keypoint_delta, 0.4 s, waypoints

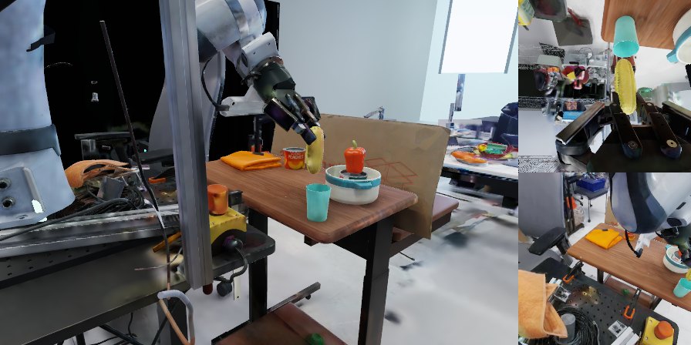R 104 109 608, 53 67 -53, 69 3 73, 27. Camera 268, 0 28 96, 100 0 0

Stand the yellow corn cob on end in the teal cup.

R505512496520502520484498480
